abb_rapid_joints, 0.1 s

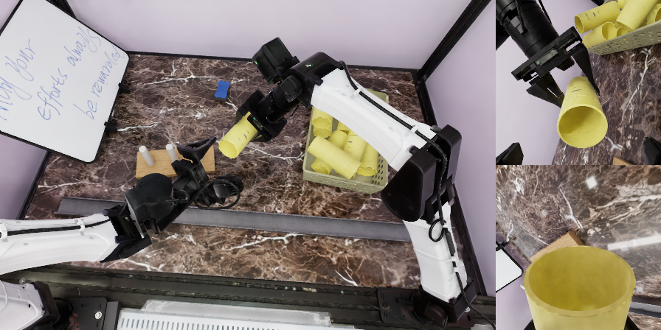R joints 42 136 131 -62 -22 77, 395 -9 141, 5 53 -85, -56 -69 -46, 52. L joints -56 95 36 49 -16 56, 297 50 172, 76 -63 -18, -45 -31 -84, 92. Camera 0 5 724, 45 -3 -89, -2 -100 2
T_ROB_R: MoveAbsJ [42.3,136.1,131.1,-61.9,-22.3,76.9], vmax, fine, tool0;
T_ROB_R: g_MoveTo 52.2;
T_ROB_L: MoveAbsJ [-55.6,95.4,36.4,48.8,-15.5,56.1], vmax, fine, tool0;
T_ROB_L: g_MoveTo 92.4;

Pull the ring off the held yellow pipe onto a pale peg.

T_ROB_R: MoveAbsJ [42.2,135.7,131.1,-62.0,-22.1,76.7], vmax, fine, tool0;
T_ROB_R: g_MoveTo 11.4;
T_ROB_L: MoveAbsJ [-54.9,96.6,37.4,48.7,-14.8,56.1], vmax, fine, tool0;
